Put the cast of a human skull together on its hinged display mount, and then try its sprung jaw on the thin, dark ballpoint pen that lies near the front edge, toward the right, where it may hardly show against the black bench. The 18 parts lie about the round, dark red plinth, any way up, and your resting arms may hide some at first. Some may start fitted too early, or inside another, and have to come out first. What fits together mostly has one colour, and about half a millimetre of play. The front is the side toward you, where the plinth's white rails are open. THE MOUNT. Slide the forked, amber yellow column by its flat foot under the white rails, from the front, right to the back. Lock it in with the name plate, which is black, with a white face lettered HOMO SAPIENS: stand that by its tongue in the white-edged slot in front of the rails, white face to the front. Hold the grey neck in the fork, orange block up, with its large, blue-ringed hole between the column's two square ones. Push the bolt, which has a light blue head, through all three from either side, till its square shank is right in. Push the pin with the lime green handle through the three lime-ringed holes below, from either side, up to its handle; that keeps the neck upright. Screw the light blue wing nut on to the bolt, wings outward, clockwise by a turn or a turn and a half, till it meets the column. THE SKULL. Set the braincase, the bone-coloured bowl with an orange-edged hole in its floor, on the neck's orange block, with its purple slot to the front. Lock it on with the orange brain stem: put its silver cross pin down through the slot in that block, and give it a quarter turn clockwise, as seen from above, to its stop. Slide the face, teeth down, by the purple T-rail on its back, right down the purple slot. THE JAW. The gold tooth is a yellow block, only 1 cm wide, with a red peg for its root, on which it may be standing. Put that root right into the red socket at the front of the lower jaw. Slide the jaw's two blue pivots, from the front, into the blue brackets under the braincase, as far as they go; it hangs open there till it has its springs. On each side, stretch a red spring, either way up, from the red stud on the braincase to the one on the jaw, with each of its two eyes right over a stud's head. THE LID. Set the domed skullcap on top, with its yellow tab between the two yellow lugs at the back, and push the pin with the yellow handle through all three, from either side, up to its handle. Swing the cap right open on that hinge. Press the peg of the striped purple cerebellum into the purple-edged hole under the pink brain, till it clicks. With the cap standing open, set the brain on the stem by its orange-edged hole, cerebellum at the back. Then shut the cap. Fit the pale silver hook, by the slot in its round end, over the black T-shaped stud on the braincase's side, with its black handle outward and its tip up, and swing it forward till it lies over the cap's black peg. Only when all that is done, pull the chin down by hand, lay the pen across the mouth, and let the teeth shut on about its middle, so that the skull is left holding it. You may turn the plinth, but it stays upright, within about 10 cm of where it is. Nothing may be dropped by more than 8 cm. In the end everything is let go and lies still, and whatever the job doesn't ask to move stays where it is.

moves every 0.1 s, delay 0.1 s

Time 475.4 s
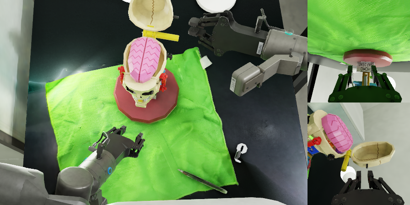C572 R519654336409518537498409541014e627606259 L489708294534574559409510540037e396621260

R505498504499502506500
R503499503499501505500
R502499502499500503500
R501499502
hold
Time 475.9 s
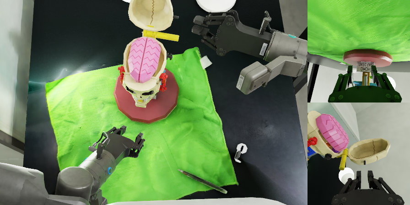C572 R520654337408511538507410542014e627608259 L489708294534574559409510540037e396621260

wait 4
R496499502
R492500504
R490500504501501500500
R490500504
R490501502
